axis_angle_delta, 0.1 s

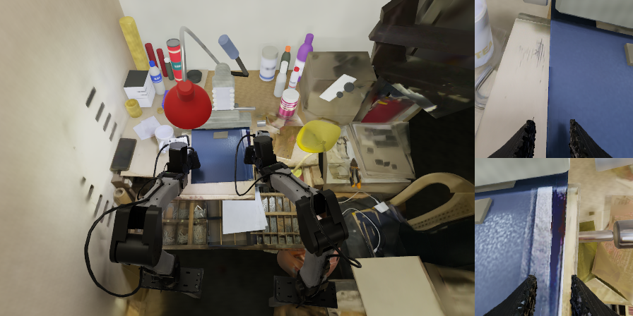R 483 -12 31, 77 28 -58, 18 -96 -23, 26. L 435 232 28, 81 2 -58, 18 -96 22, 27. Camera -92 11 854, 54 3 -84, 9 -100 2

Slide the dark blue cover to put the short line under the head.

right position: 0.0 0.0 -1.6; rotation: 0.00 -1.00 0.00 0.1; gripper: 2.0
left position: 0.0 0.3 -1.5; rotation: -0.03 -0.61 -0.79 0.4; gripper: 2.0
